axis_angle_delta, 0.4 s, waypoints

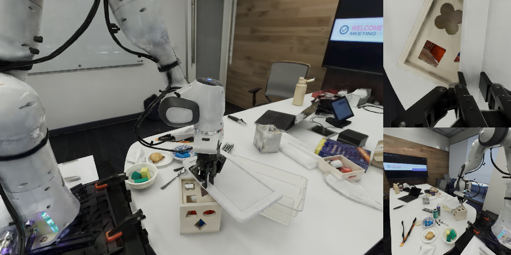R 450 -105 190, 2 0 -100, 100 3 2, 23. Camera 138 -520 655, 46 77 -45, 86 -51 0

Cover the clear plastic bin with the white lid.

position: 13.3 -4.2 -0.4; rotation: 0.00 0.04 1.00 23.6; gripper: 0.0
